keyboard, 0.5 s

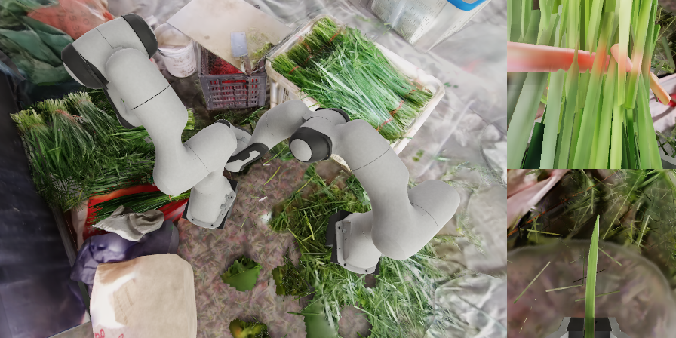R -151 1092 477, -12 99 0, 1 0 100, 7. L -436 1035 627, 1 100 -7, 18 -7 -98, 62. Camera 1160, 1 94 35, 100 -1 0

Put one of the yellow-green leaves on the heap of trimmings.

R> d51 r62 s18 q3 l1 z2 L> d11 r118 w10 x5
